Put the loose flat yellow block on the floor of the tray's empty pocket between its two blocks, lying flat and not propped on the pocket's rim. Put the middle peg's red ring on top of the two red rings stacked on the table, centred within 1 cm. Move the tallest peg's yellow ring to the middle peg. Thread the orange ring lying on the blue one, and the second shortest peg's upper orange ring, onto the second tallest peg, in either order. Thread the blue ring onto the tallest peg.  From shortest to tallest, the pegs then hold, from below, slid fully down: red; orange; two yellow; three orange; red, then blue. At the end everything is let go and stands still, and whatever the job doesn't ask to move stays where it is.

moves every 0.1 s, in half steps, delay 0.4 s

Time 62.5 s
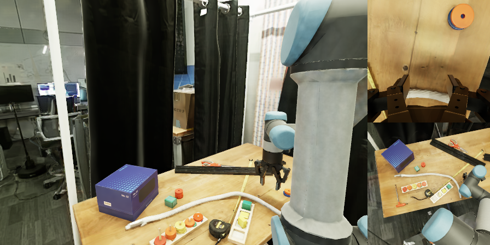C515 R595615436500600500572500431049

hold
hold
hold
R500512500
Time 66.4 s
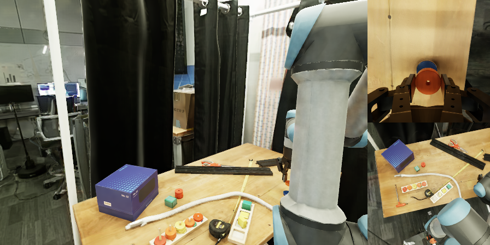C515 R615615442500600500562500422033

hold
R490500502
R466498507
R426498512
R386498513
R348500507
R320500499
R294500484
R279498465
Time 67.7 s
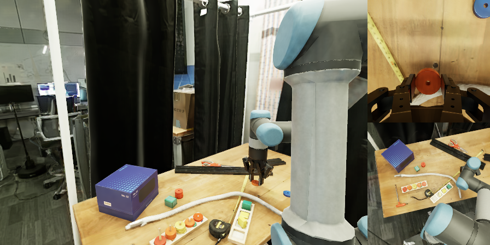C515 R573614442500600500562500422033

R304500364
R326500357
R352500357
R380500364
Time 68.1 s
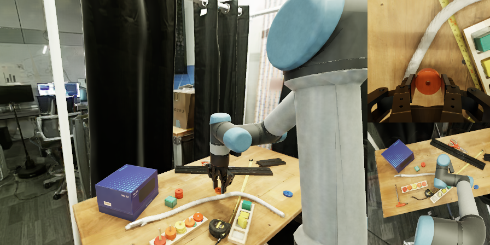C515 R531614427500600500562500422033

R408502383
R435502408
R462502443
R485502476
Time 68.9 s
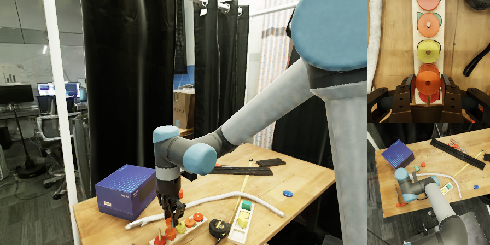C515 R489613386500600500562500422033

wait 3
R500504500
R502510500
R500510500
R502508498
R500504498
R500504498
R500504500
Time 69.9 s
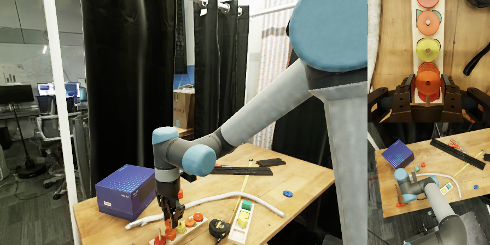C515 R489614386500600500562500422033

R500504500
R502504498
R500504498
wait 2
R500502500
R500504500
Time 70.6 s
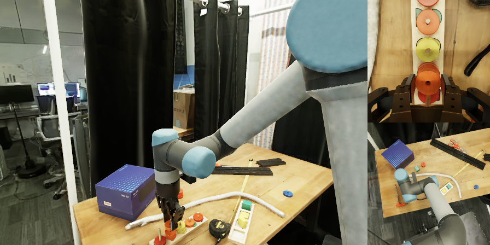C515 R489615386500600500562500422033

R500506500
R500506500
R502506500
R502506500
R502506498
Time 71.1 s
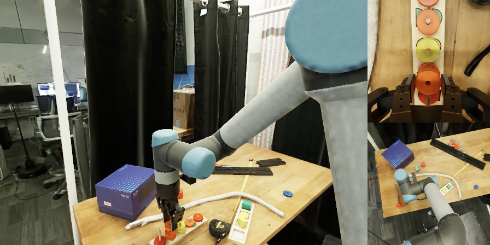C515 R489616386500600500562500422033

R502508500
R502512500
R502514500
R502514498
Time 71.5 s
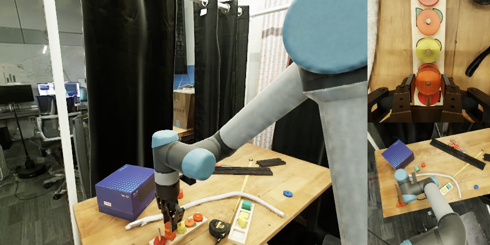C515 R489616386500600500562500422033

R504510498
R502508500
R502508500
R502506500
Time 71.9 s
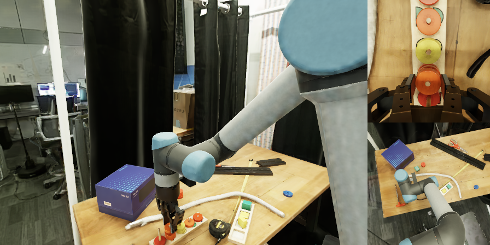C515 R489618386500600500562500422033

hold
R502502500500500500516
R502500500500500500516
R502500500500500500516
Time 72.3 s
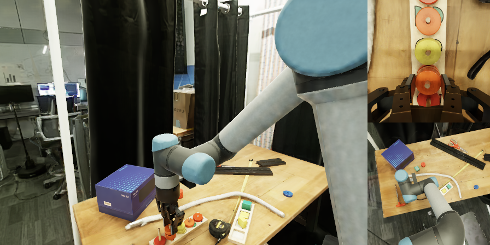C515 R489619386500600500562500422033

R502500500500500500510
R502492500
R502486500
R500480500
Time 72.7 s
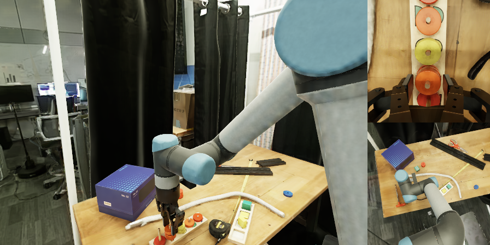C515 R489620386500600500562500422044

R498478502
R498482504
R498488504
R498494504
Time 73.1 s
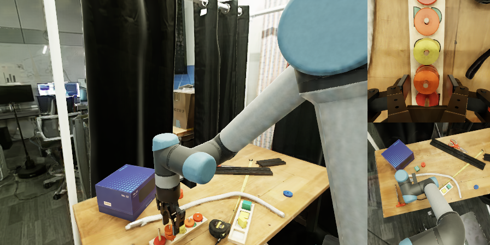C515 R489618385500600500562500422049

R498494502
R498494502
R498496502
hold
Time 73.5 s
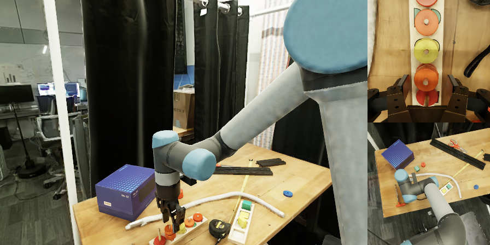C515 R489616385500600500562500422049

hold
R506500508
R521500531
R544500565
R573500596
R600500619498502500500
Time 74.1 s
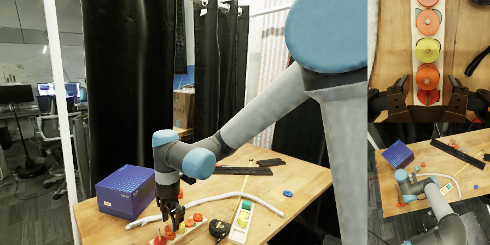C515 R489616386500600500562500422049

R628500634
R654500641
R680500640500502500500
R702500630
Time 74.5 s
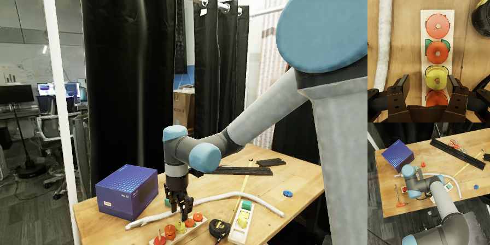C515 R498616399500600500562500422049

R721500615500504500500
R729500595
R734500571
R729502549500502500500
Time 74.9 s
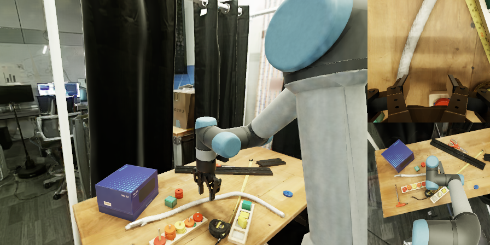C515 R527615425500600500561500421049

R717502527
R698502510
R672500495500502500500
R640500488
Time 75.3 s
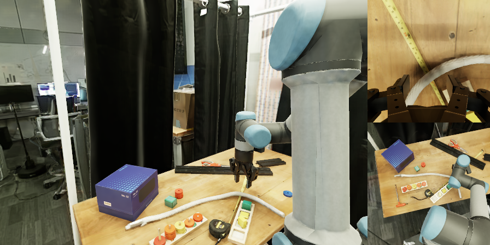C515 R569615442500600500560500420049

R605500485
R564502488
R526502491
R504502496
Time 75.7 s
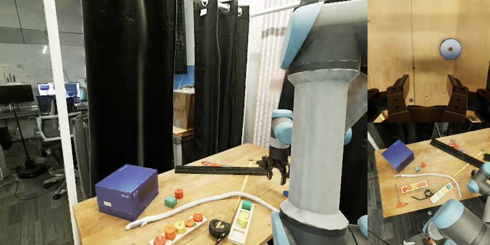C515 R604615444500600500559500419049

hold
hold
hold
hold
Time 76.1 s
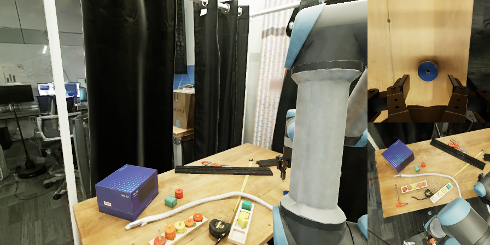C515 R615615442500600500559500419049

R498514498
R498526498
R496534498
R494534500
R494534500
R496536498
R496536498
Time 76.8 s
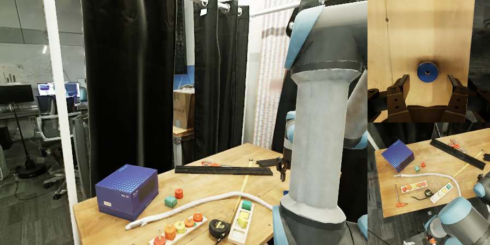C515 R615617442500600500559500419049

R498536498
R498526498
R498518498
R498514498
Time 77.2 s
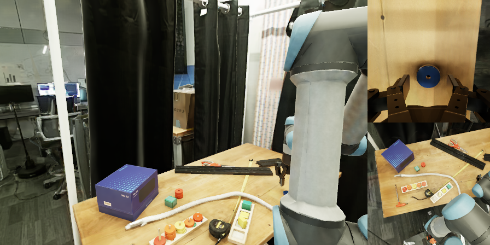C515 R615623442500600500558500419049

R498512498
R498506498
R498502498500500500496
hold
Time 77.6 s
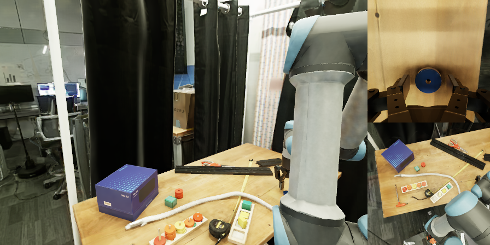C515 R615627442500600500559500419049

R498502500500500500493
R498500500
R500500500500500500460
R500500500500500500460
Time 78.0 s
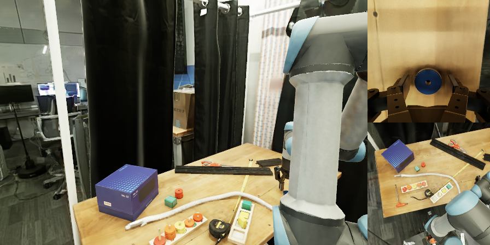C515 R614628442500600500559500419047

R500500500500500500460
R500496498500500500467
R500498498500500500467
R500498498500500500467
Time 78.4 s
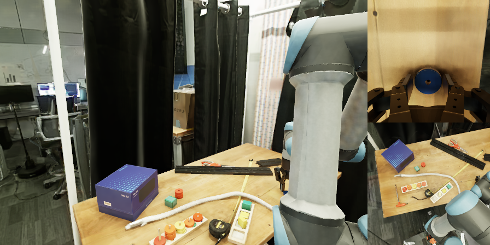C515 R614628442500600500559500419037

hold
hold
hold
hold
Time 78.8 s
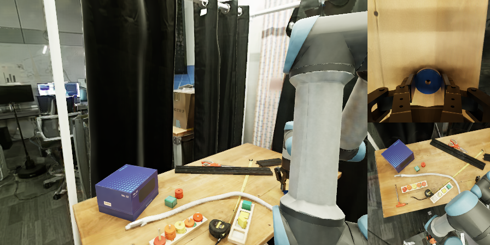C515 R614627442500600500559500419033

R500488500
R500476500
R500454500
R500442502
R502432504
R502434504
R502456504
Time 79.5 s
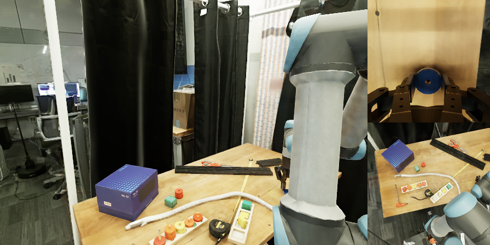C515 R614625442500600500559500419033

R502480502
R502496504
R502496502
R502496502
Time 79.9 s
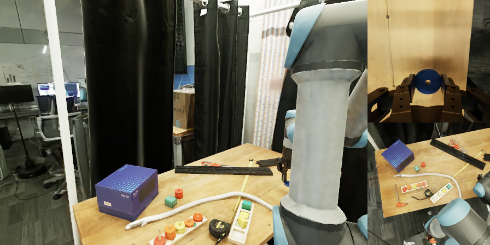C515 R614614441500600500559500419033

hold
hold
hold
R490498504
R464498509
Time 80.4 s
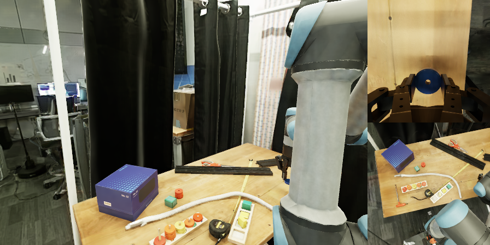C515 R614613442500600500559500419033

R424498514
R380498514
R340498511
R306498500498498500490
R282498485
R263498463500496500490
R254498436
